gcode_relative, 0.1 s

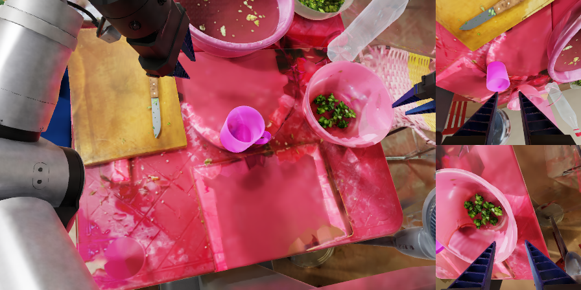R 358 -427 139, 9 25 -96, -34 -90 -26, 50. L 449 111 224, -3 -43 -90, 91 -39 16, 36. Camera 166 188 705, 24 -22 -95, -15 -97 18

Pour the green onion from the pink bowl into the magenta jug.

T1 G91 G1 X0.0 Y0.0 Z0.0 A0.0 B0.0 C0.0 S50.3
T2 G91 G1 X7.4 Y18.7 Z14.2 A2.1 B-3.0 C-2.4 S35.9
